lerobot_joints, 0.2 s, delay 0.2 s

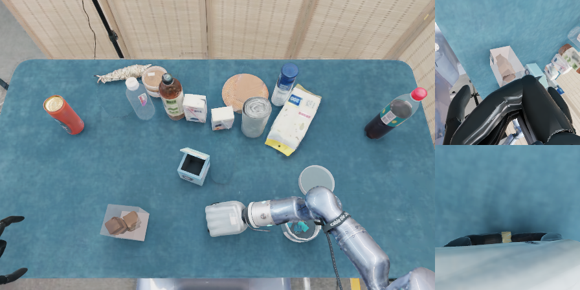R joints 47 -110 64 -47 -57 -60 -122, 329 -28 3, -6 -12 -99, -26 96 -10, 11, tips -8 100 104, -24 114 135, -27 79 86, -39 82 70, -56 79 65. L joints 51 -110 -97 -101 37 -45 85, 243 406 205, 37 -54 -76, 91 5 41, 99, tips 14 74 134, 26 160 137, 30 80 88, 41 83 68, 58 79 64. Camera 235 -11 846, 36 2 -93, 4 -100 0
{"right_j1.pos": 47.2, "right_j2.pos": -110.5, "right_j3.pos": 64.0, "right_j4.pos": -46.6, "right_j5.pos": -57.1, "right_j6.pos": -60.4, "right_j7.pos": -122.0, "right_grip.pos": 10, "right_thumb_x.pos": -8.2, "right_thumb_y.pos": 100.4, "right_thumb_z.pos": 104.5, "right_index_x.pos": -23.9, "right_index_y.pos": 114.1, "right_index_z.pos": 135.2, "right_middle_x.pos": -26.9, "right_middle_y.pos": 78.8, "right_middle_z.pos": 86.4, "right_ring_x.pos": -39.3, "right_ring_y.pos": 82.0, "right_ring_z.pos": 70.4, "right_little_x.pos": -56.0, "right_little_y.pos": 78.8, "right_little_z.pos": 64.8, "left_j1.pos": 51.3, "left_j2.pos": -109.8, "left_j3.pos": -96.9, "left_j4.pos": -100.5, "left_j5.pos": 36.7, "left_j6.pos": -45.3, "left_j7.pos": 84.9, "left_grip.pos": 98, "left_thumb_x.pos": 13.9, "left_thumb_y.pos": 73.8, "left_thumb_z.pos": 134.0, "left_index_x.pos": 25.8, "left_index_y.pos": 160.2, "left_index_z.pos": 137.1, "left_middle_x.pos": 30.3, "left_middle_y.pos": 79.7, "left_middle_z.pos": 87.9, "left_ring_x.pos": 40.8, "left_ring_y.pos": 82.7, "left_ring_z.pos": 68.3, "left_little_x.pos": 57.5, "left_little_y.pos": 78.8, "left_little_z.pos": 64.3}

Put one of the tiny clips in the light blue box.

{"right_j1.pos": 46.2, "right_j2.pos": -108.5, "right_j3.pos": 63.2, "right_j4.pos": -52.1, "right_j5.pos": -58.0, "right_j6.pos": -57.7, "right_j7.pos": -118.6, "right_grip.pos": 0, "right_thumb_x.pos": -8.3, "right_thumb_y.pos": 100.4, "right_thumb_z.pos": 104.5, "right_index_x.pos": -23.9, "right_index_y.pos": 114.1, "right_index_z.pos": 135.2, "right_middle_x.pos": -26.8, "right_middle_y.pos": 78.8, "right_middle_z.pos": 86.4, "right_ring_x.pos": -39.2, "right_ring_y.pos": 82.1, "right_ring_z.pos": 70.3, "right_little_x.pos": -55.9, "right_little_y.pos": 78.8, "right_little_z.pos": 64.8, "left_j1.pos": 51.3, "left_j2.pos": -109.8, "left_j3.pos": -96.9, "left_j4.pos": -100.5, "left_j5.pos": 36.7, "left_j6.pos": -45.3, "left_j7.pos": 84.9, "left_grip.pos": 100, "left_thumb_x.pos": 13.8, "left_thumb_y.pos": 74.6, "left_thumb_z.pos": 133.6, "left_index_x.pos": 25.9, "left_index_y.pos": 159.4, "left_index_z.pos": 137.3, "left_middle_x.pos": 30.3, "left_middle_y.pos": 79.7, "left_middle_z.pos": 87.8, "left_ring_x.pos": 40.8, "left_ring_y.pos": 82.7, "left_ring_z.pos": 68.3, "left_little_x.pos": 57.5, "left_little_y.pos": 78.8, "left_little_z.pos": 64.3}
